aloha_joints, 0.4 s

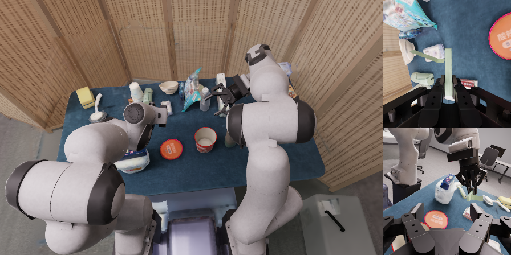R joints 29 22 -41 -114 63 69 153, 463 -92 281, -41 86 -29, 83 49 27, 72. L joints 2 -16 -12 -165 6 180 32, 457 176 204, 51 -3 -86, -86 6 -51, 10. Camera -119 -16 1117, 49 1 -87, 1 -100 -1
[0.041, -0.287, -0.202, -2.886, 0.113, 3.138, 0.567, 0.11, 0.510, 0.390, -0.715, -1.981, 1.098, 1.204, 2.669, 0.84]

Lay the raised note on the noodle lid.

[0.093, -0.304, -0.254, -2.908, 0.126, 3.188, 0.549, 0.00, 0.576, 0.569, -0.567, -1.751, 1.243, 1.299, 2.626, 0.84]
